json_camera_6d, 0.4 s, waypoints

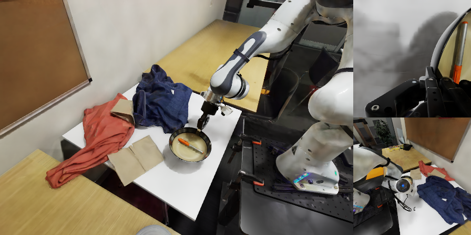R 110 78 864, -35 90 27, -42 11 -90, 4. Camera 719, 8 -72 -69
{"arm": {"position": [0.110, 0.078, 0.864], "rotation": [0.837, 0.427, -0.341, -0.420, 0.105, -0.901], "gripper": 0.004}}

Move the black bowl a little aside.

{"arm": {"position": [0.206, 0.006, 0.940], "rotation": [0.848, 0.415, -0.331, -0.405, 0.104, -0.908], "gripper": 0.000}}
